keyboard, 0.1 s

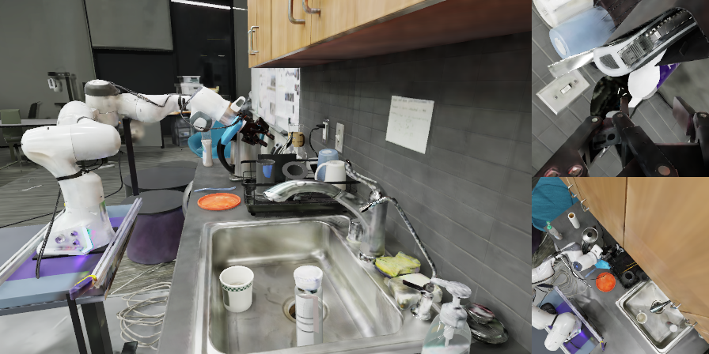R 10 232 1246, 82 56 13, -54 66 52, 51. Camera 556, 0 30 95, 100 1 0

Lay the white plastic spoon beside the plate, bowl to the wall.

> d6 f5 s1
